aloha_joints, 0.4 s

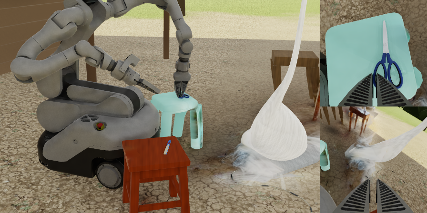R joints -91 -48 9 -167 22 -58 3, 389 -101 527, 73 41 -55, 64 -69 34, 15. L joints -65 49 151 -107 103 -57 16, 364 372 354, -14 15 -98, 84 55 -4, 7. Camera 971 -1676 1060, -32 88 -34, 94 34 0
[-1.129, 0.859, 2.639, -1.865, 1.798, -0.987, 0.276, 0.05, -1.589, -0.842, 0.160, -2.922, 0.388, -1.007, 0.054, 0.12]

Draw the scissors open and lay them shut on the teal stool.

[-1.109, 0.857, 2.635, -1.853, 1.794, -0.977, 0.267, 0.00, -1.589, -0.842, 0.160, -2.922, 0.388, -1.007, 0.054, 0.13]
